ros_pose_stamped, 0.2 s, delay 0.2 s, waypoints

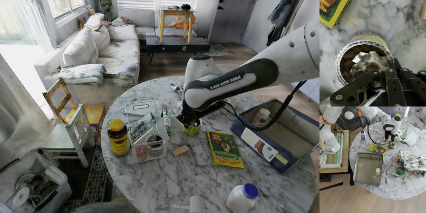R 682 23 56, -2 -1 -100, 11 99 -2, 4. Camera 369 472 601, 59 -50 -63, -62 -78 5
pose: {position: {x: 0.6823, y: 0.0227, z: 0.0556}, orientation: {x: -0.056, y: -0.998, z: 0.008, w: 0.008}}
gripper: {position: 0.0044}

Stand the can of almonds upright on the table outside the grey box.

pose: {position: {x: 0.6852, y: 0.0311, z: 0.0536}, orientation: {x: -0.065, y: -0.998, z: 0.000, w: 0.004}}
gripper: {position: 0.0000}
